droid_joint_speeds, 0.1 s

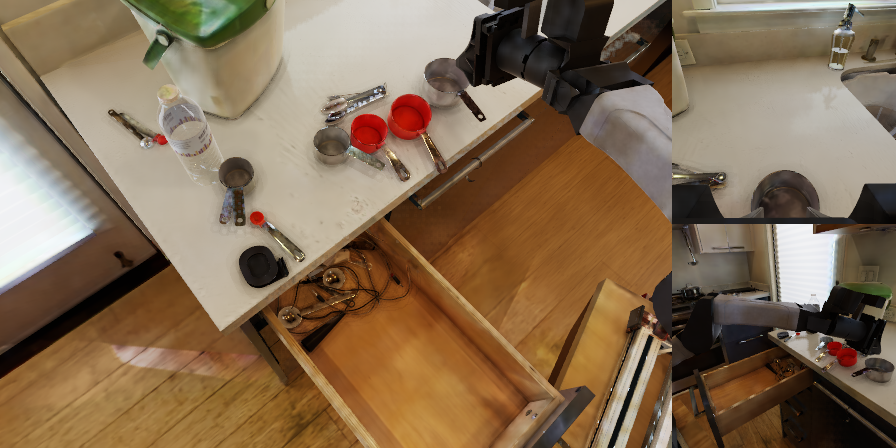R joints -27 153 141 -11 -12 -6, 650 -291 114, 90 -22 -37, -24 -97 2, 37. Camera 370 238 615, 34 -30 -89, -64 -77 1

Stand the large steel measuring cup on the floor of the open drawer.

[0.00, 0.02, 0.01, 0.01, 0.00, 0.00, 0.49]
